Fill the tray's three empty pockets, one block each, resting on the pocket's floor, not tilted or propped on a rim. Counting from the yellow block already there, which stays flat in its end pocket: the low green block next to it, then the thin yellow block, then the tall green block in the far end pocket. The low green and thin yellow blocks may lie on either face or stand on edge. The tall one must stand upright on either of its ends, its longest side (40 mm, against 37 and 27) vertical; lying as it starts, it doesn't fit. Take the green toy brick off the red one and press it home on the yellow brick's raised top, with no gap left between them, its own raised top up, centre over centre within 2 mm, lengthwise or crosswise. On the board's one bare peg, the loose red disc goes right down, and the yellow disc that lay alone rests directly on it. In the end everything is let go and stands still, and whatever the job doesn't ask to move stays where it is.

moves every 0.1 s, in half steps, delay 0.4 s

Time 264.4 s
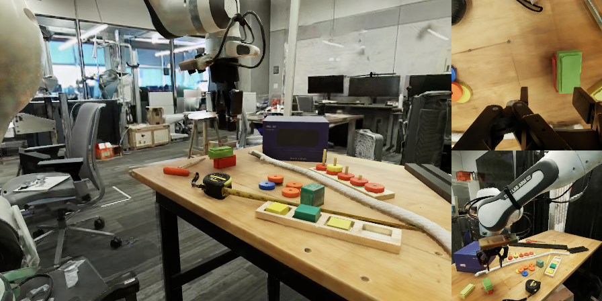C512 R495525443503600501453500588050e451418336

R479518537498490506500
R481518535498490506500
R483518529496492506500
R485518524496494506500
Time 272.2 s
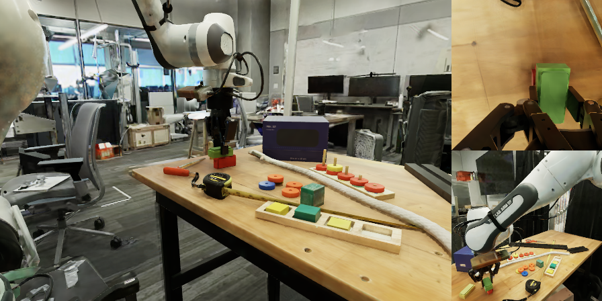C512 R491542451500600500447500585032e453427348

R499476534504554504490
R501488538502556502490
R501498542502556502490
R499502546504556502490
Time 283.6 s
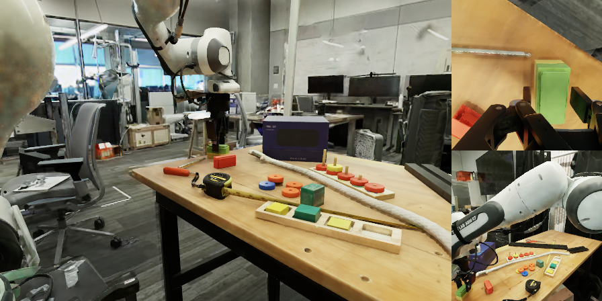C512 R488546477499600501533499595045e451446366

hold
hold
hold
hold
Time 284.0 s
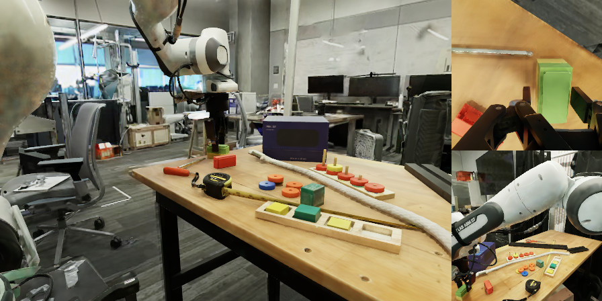C512 R488546476501600500534500594045e450446366

hold
R500474500
R500446500
R511414478500492496500
R521392453498486492500
R530410425498478490500
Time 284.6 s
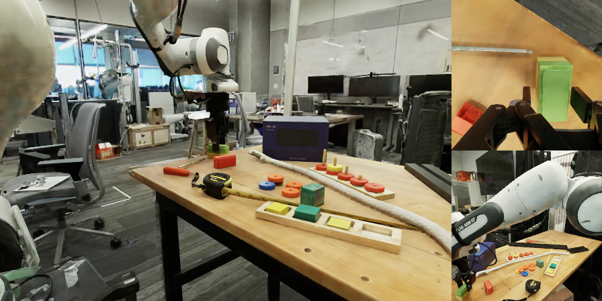C512 R488545476501600499534500594045e450446366

R531440403496472490500
R530472387496468490500
R515494407498476494500
R513502410500474492500
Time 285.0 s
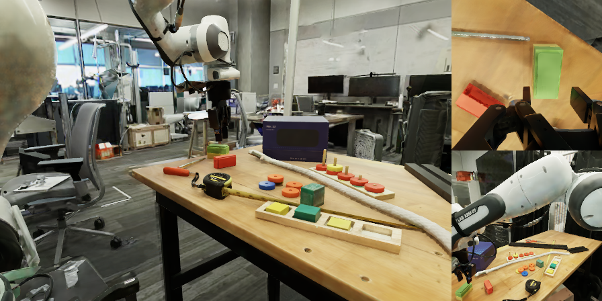C512 R492533475506600499530499595045e450442363

R515502407502470490500
R521500399502466488500
R509498416504474494500
R509496412504472494500
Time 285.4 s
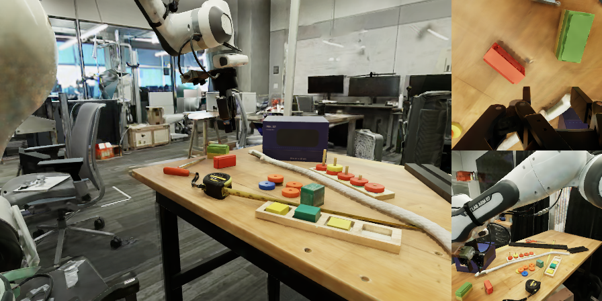C512 R499530463512599496520501598045e449433356

R513496408506470492500
R519496399504466490500
R505498418504472494500
R503498416506472494500
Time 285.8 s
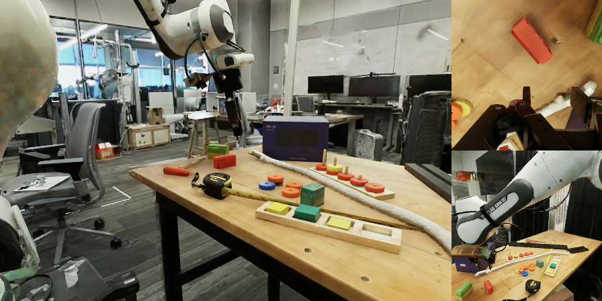C512 R504530454519598496509502600045e448427350

R505498412508468492500
R513498402508464490500
R502498420506472494500
R499498416506470496500
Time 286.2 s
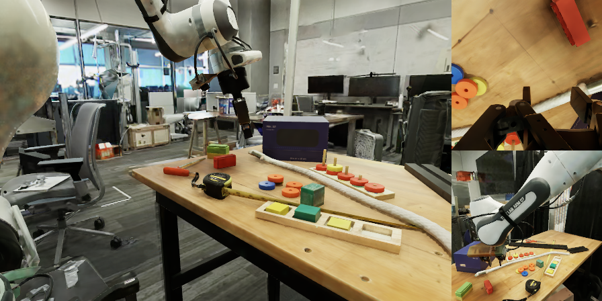C512 R510530443525597498498502600045e448422342

R501496416508468494500
R509498406508464492500
R500500424508470496500
R500498420510470496500
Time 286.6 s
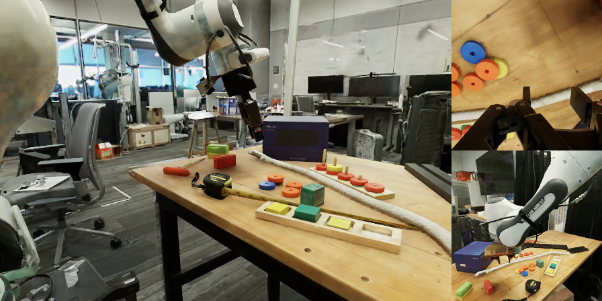C512 R516530432532595502486503599045e449417333

R501498418510466494500
R507498410510464492500
R498500426510470496500
R496498424512470498500
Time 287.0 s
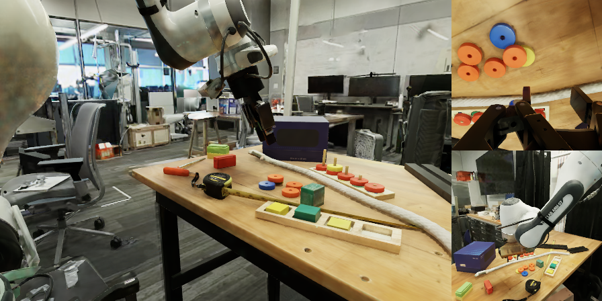C512 R521529421537593507475503597045e450413324

R496496424512466496500
R501496414512462494500
R492498432510470496500
R492498430512470496500
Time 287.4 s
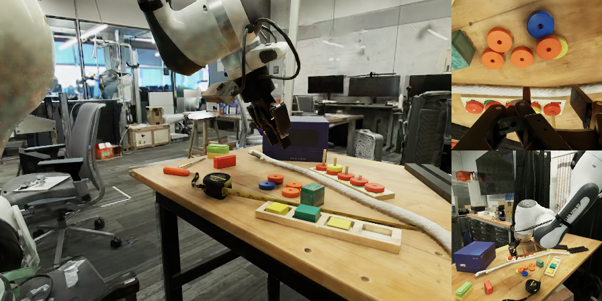C512 R527529411541590513464503593045e452411316

R490496432514466496500
R494498428514466494500
R490498436512470496500
R482504449512474498500
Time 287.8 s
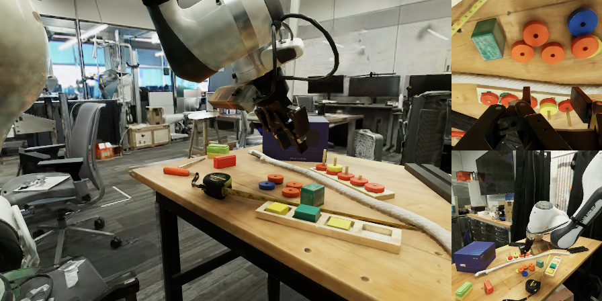C512 R533529400544588520454503588045e453410308

R475508465510476500500
R473514473510478500500
R473514479510482502500
R474516485510484502500
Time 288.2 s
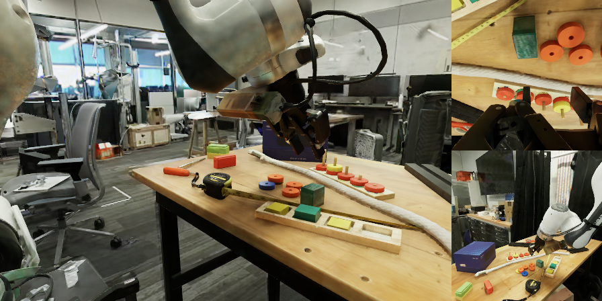C512 R538530389546585528444503583045e454409303

R474518491510486504500
R476516495508488504500
R480514501508488504500
R480514503508488504500
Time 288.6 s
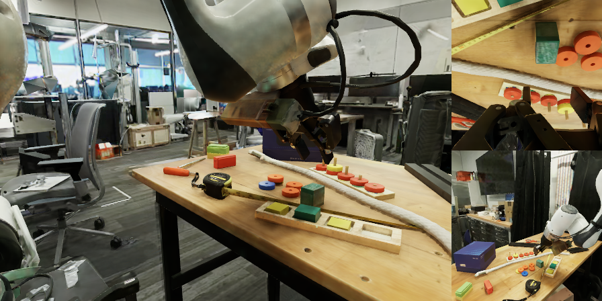C512 R539531385546583532439504579045e454409302

R478512505508490506500
R476510507508492506500
R472508511508492508500
R468508513508492508500
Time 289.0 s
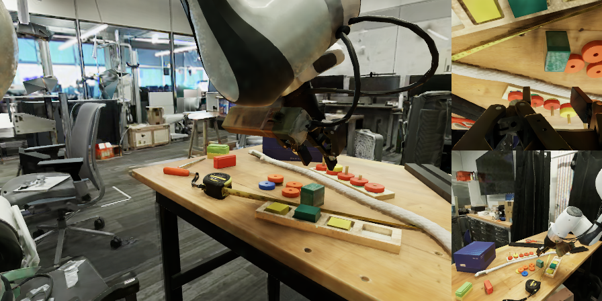C512 R539533381546582534436504577045e456410304

R466508513508492508500
R472506511506494506500
R482502509506496502500
R490500506
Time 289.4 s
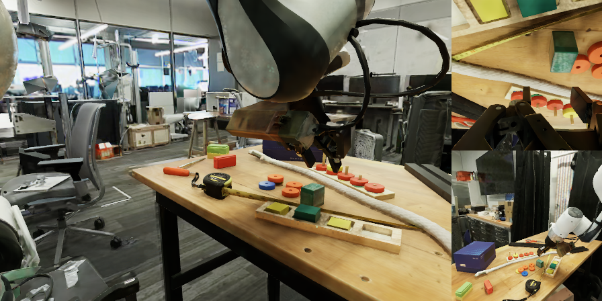C512 R540533381545582535435504576045e457410305

R494500504
hold
hold
hold
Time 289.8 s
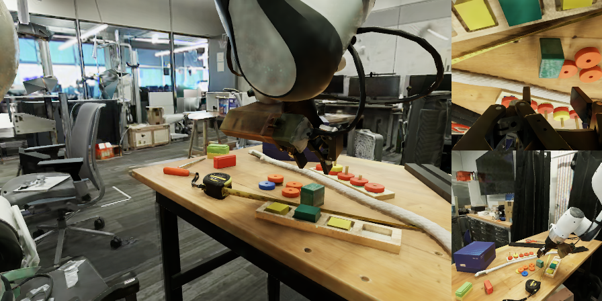C512 R537534382542583537433500575045e457410306

hold
hold
hold
R500522500500500500500
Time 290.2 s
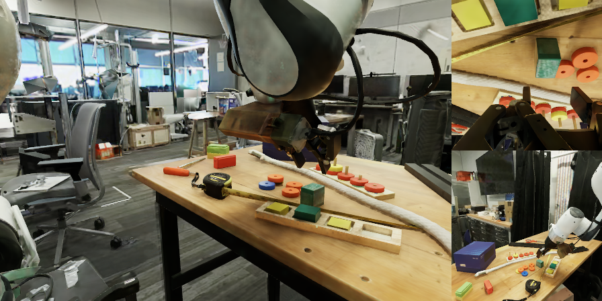C512 R536534382542583538433500574045e457411307

R498536500494502504500
R498534500494502502500
R498526504
R500514506
R504506504
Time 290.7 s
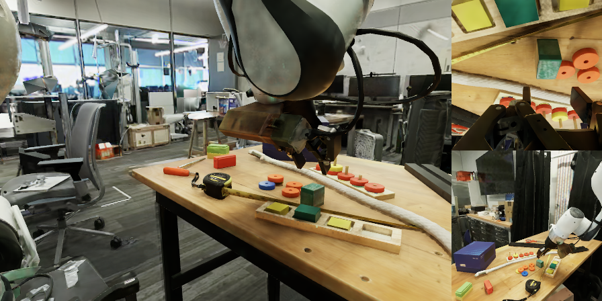C512 R536535382542583537434500575045e458411308

R506502500
R506500498
R506500496
R504500498
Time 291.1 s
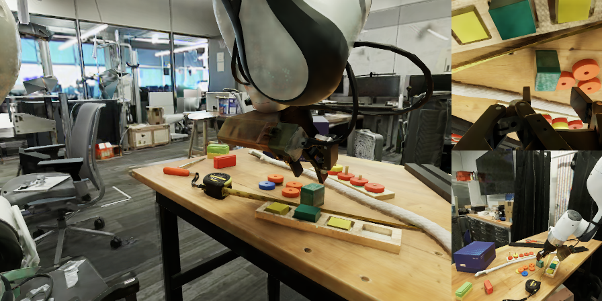C512 R535539382541584535434501575045e459411310

hold
hold
hold
hold
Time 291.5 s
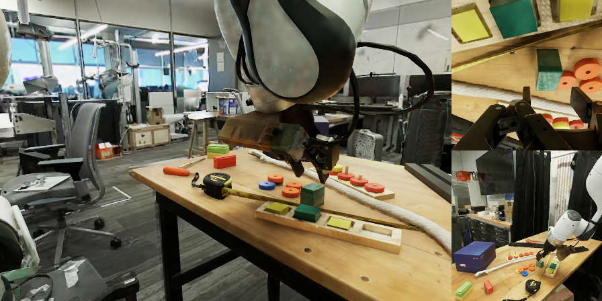C512 R536538382541584535434501575045e459412311

hold
hold
hold
R500516498
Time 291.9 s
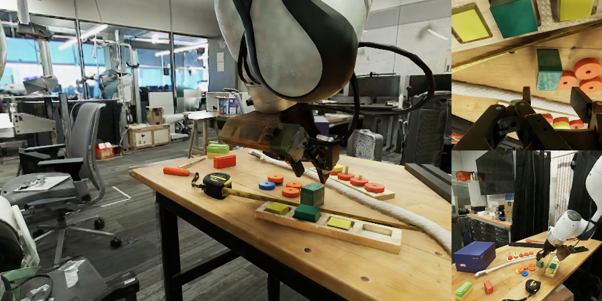C512 R536539382541584535434501575045e459412311

R500528500500500502500
R500534500
R502534502
R502530502
R504526504
R504522504
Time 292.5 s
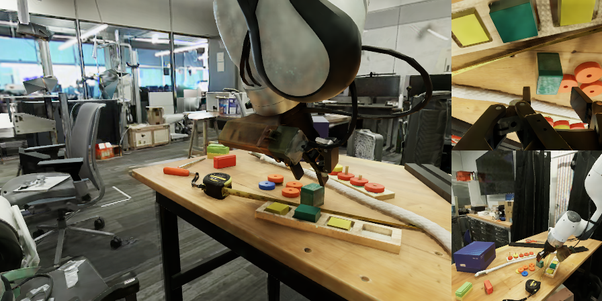C512 R536540382541585534434502575045e460412312

R502520504
R500522502
R498518502
R496512500
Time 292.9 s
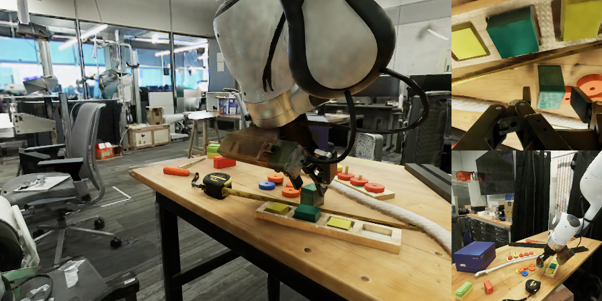C512 R536545382541585534434502575045e465414313

R496506500
R496504498
R496502498
R496502498
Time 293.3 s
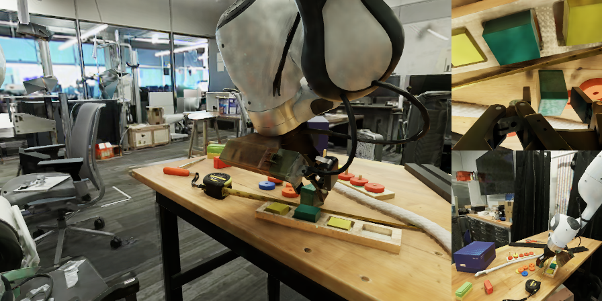C512 R536547382541584535434501575045e467415312

R496502498
R496502498
R496502498
R498502498
R498502498
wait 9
R498500498500498502460
R498500498500500502460
R500500498500500502460
R498500498500500502466
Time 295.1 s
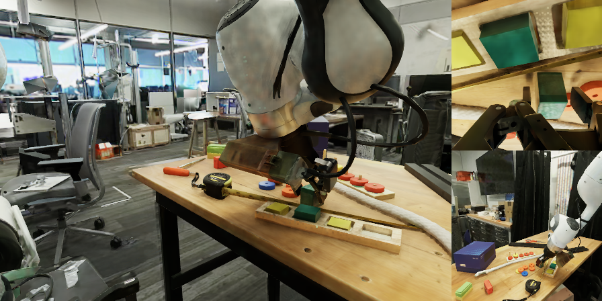C512 R536548382540585535434501575045e468415313

R498500498500500502473
R498500498500500502473
R498500498500500502473
hold
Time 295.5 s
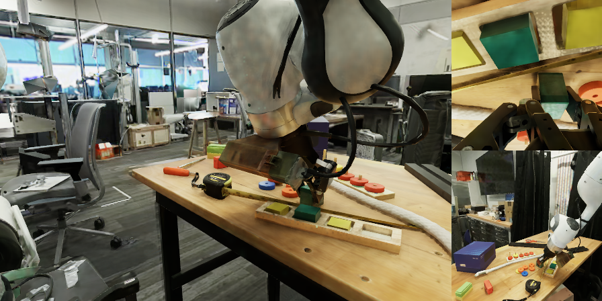C512 R536548382540585535434501575028e468415312

hold
hold
hold
R500476500500504500490
R502474500
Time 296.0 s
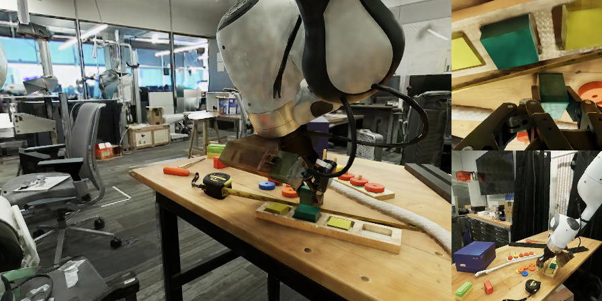C512 R536548382540585535434500575028e468415312

R502448502500508498490
R494446512504510496490
R489448516504512494490
R486458508500512496490
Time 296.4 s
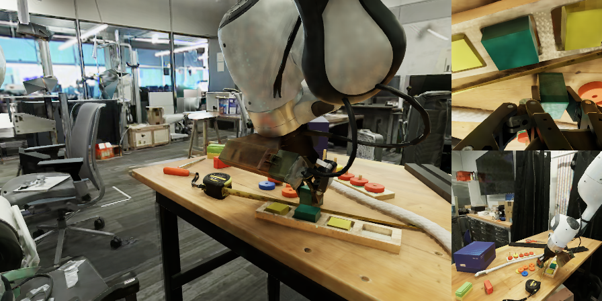C512 R536548382538586534435499576028e467414312

R492470488494514498490
R497468476490524498490
R497474466488526498490
R489470464486536502490e421478458
